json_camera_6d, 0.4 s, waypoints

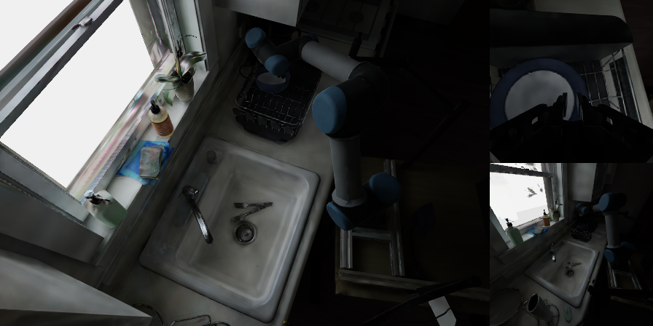R 161 -400 1414, 43 24 87, 79 37 -49, 17. Camera 1249, -2 -45 -89
{"arm": {"position": [0.161, -0.400, 1.414], "rotation": [0.440, -0.898, 0.025, 0.788, 0.373, -0.490], "gripper": 0.017}}

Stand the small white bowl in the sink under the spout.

{"arm": {"position": [0.177, -0.387, 1.454], "rotation": [0.390, -0.919, 0.052, 0.736, 0.278, -0.617], "gripper": 0.016}}
